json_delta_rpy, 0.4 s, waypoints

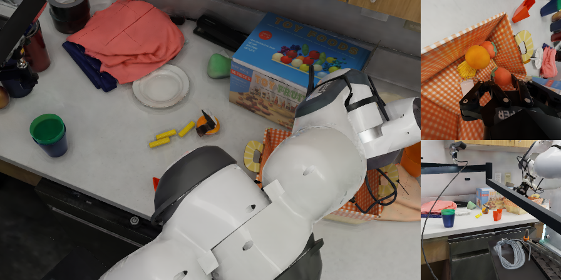R 648 26 81, -12 55 -83, 11 83 54, 49. Camera 66 -216 1060, 42 36 -84, 66 -76 0

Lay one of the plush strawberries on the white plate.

{"arm": {"position": {"x": -0.3, "y": 41.9, "z": 82.4}, "rotation": {"roll": 0.9, "pitch": 0.8, "yaw": 0.2}, "grip": 0.10}}
